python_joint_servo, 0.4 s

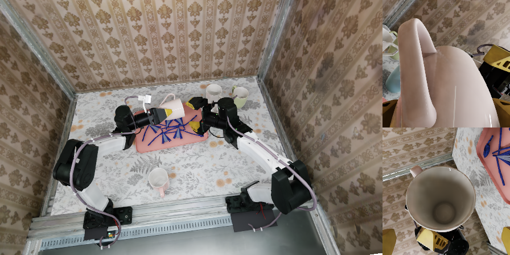R joints 19 70 47 5 -32 94, 324 -81 256, 55 79 -27, -35 -8 -93, 92. L joints -27 99 50 53 51 -52, 355 8 244, 26 -96 5, -63 -13 76, 75. Camera -192 -49 961, 54 -4 -84, -10 -100 -2
right.servo_j([0.338, 1.214, 0.817, 0.085, -0.563, 1.640])
right.gripper.move(0.092)
left.servo_j([-0.465, 1.728, 0.874, 0.931, 0.897, -0.915])
left.gripper.move(0.075)

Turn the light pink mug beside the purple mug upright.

right.servo_j([0.390, 1.251, 0.864, 0.115, -0.478, 1.655])
right.gripper.move(0.093)
left.servo_j([-0.467, 1.728, 0.872, 0.917, 0.893, -0.915])
left.gripper.move(0.034)
